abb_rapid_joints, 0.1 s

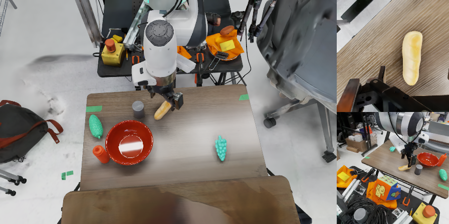R joints 0 24 -1 -136 0 161 35, 506 -4 59, 2 1 -100, 59 80 2, 88. Camera 949 9 862, -45 0 -89, 1 100 0
MoveAbsJ [0.4,23.7,-1.2,-135.8,0.4,160.6,35.3], vmax, fine, tool0;
g_MoveTo 88.0;

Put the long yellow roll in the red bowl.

MoveAbsJ [1.3,24.3,-2.0,-134.7,-0.5,158.9,36.5], vmax, fine, tool0;
g_MoveTo 88.4;
